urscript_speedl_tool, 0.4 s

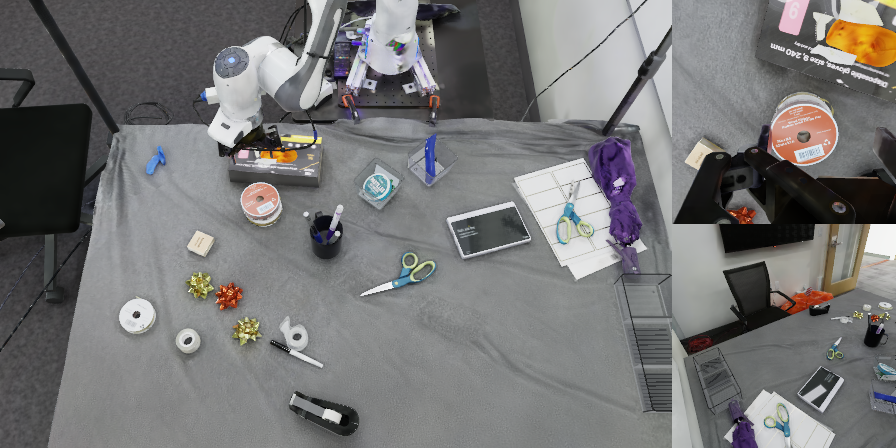R -190 1207 780, 0 100 0, 98 0 20, 88. Camera 1381, 1 90 45, 100 -1 0

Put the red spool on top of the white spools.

halt
